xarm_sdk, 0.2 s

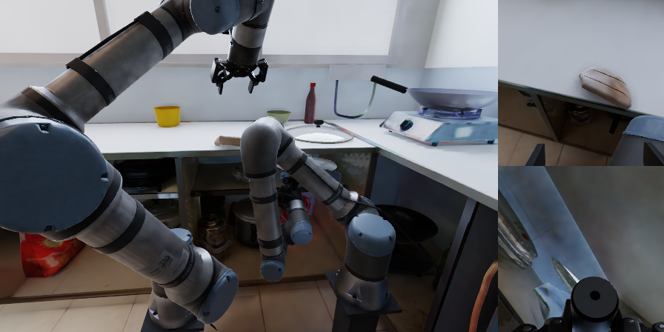R 448 -156 488, 96 -9 25, -26 -48 84, 35. L 203 90 882, 62 16 -76, 25 -97 0, 88. Camera -554 122 935, 93 -9 -35, -10 -100 0
right.set_servo_cartesian([448.1, -156.3, 487.7, 73.4, -29.4, 93.0])
right.set_gripper_position(340)
left.set_servo_cartesian([202.8, 89.8, 882.2, 180.0, -40.1, 14.6])
left.set_gripper_position(850)

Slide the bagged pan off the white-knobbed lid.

right.set_servo_cartesian([444.4, -164.3, 487.7, 73.4, -29.4, 95.0])
right.set_gripper_position(1)
left.set_servo_cartesian([202.8, 89.9, 882.1, 179.9, -40.1, 14.5])
